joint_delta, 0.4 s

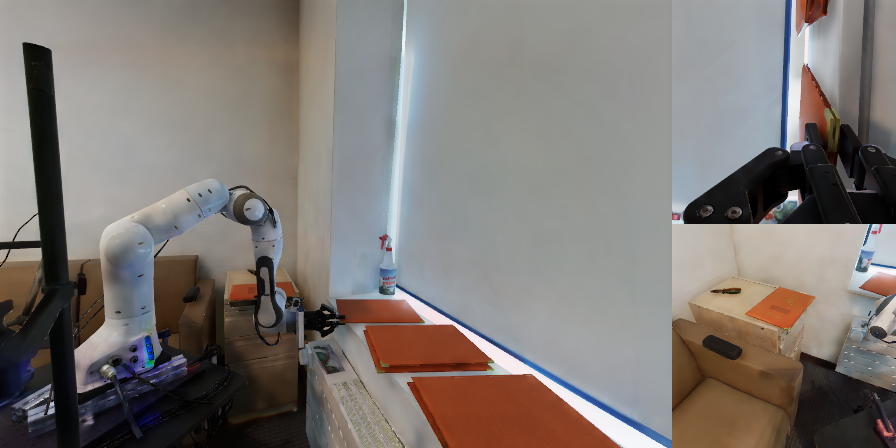R joints -21 59 4 -114 -142 92 81, 583 -351 40, 54 -84 1, 0 -1 -100, 16. Camera -348 -858 546, 86 50 -11, 51 -86 3

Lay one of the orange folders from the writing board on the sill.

R501496500495501501499487
